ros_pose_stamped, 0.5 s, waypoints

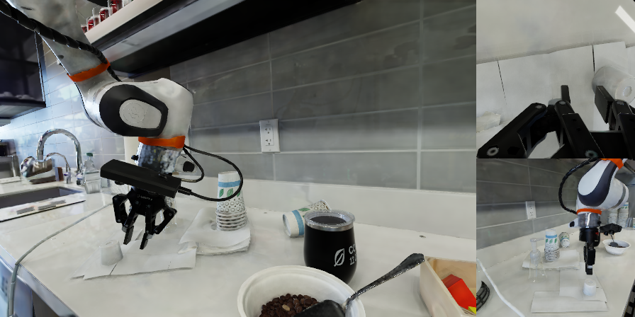R 310 199 57, -24 24 -94, -65 68 34, 29. Camera 130 -317 268, 70 71 -9, 71 -71 -6
pose: {position: {x: 0.3103, y: 0.1989, z: 0.0574}, orientation: {x: 0.369, y: -0.913, z: -0.157, w: 0.068}}
gripper: {position: 0.0290}

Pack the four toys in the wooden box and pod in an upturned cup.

pose: {position: {x: 0.3128, y: 0.2044, z: 0.0519}, orientation: {x: 0.382, y: -0.907, z: -0.161, w: 0.068}}
gripper: {position: 0.0295}
